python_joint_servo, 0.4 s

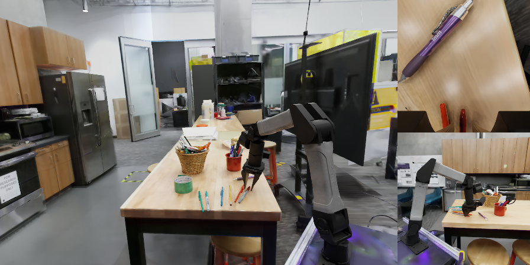R joints -26 105 83 -59 -1 53, 334 -120 17, 17 -5 -98, -97 -19 -15, 26. Camera -58 659 425, 63 -75 -19, -77 -64 -4
arm.servo_j([-0.457, 1.826, 1.453, -1.024, -0.024, 0.925])
arm.gripper.move(0.026)

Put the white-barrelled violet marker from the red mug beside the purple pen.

arm.servo_j([-0.458, 1.815, 1.478, -1.050, -0.022, 0.923])
arm.gripper.move(0.023)
